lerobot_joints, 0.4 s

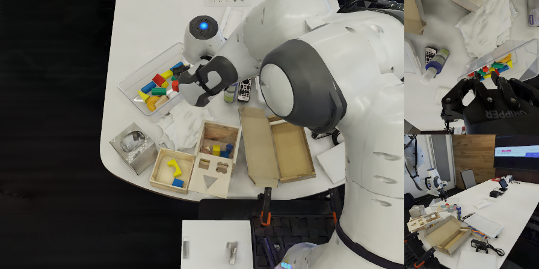R joints 23 38 3 -112 -17 167 30, 611 313 199, 28 9 -96, -19 98 4, 41. Camera -10 293 1008, 45 -2 -89, -1 -100 1
{"j1.pos": 23.2, "j2.pos": 37.9, "j3.pos": 2.8, "j4.pos": -111.6, "j5.pos": -17.3, "j6.pos": 166.6, "j7.pos": 29.7, "grip.pos": 46}

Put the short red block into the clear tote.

{"j1.pos": 28.9, "j2.pos": 30.9, "j3.pos": -2.2, "j4.pos": -121.0, "j5.pos": -11.1, "j6.pos": 163.6, "j7.pos": 47.1, "grip.pos": 45}
